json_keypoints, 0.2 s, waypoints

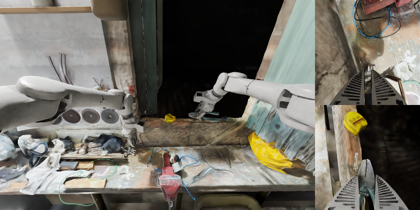R 807 -250 209, 46 19 -87, 88 -18 43, 45. L 651 179 90, 11 -4 -99, -95 30 -12, 18. Base. Camera 58 24 700, 88 0 -48, 0 -100 -1
{"right": {"points": [751.3, -273.0, 313.0, 778.4, -244.3, 195.1, 835.5, -255.9, 223.1]}, "left": {"points": [637.7, 183.6, 209.0, 633.0, 184.2, 87.6, 668.8, 172.8, 92.1]}, "base": [0.0, 0.0, 0.000]}

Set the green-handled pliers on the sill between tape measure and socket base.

{"right": {"points": [755.8, -270.5, 303.2, 802.2, -245.3, 195.0, 819.9, -248.7, 203.6]}, "left": {"points": [638.6, 183.7, 208.9, 633.7, 184.5, 87.5, 669.9, 172.9, 92.0]}}
